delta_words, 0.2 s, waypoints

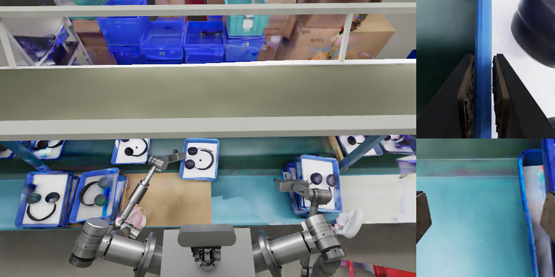R 425 1195 481, -5 83 55, 100 4 2, 78. L -165 1319 699, 49 74 47, 85 -52 -6, 10. Camera 1375, 0 84 54, 100 0 0

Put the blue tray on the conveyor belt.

R right 0 L left 10 up 4 away 65 ccw 3 close 10
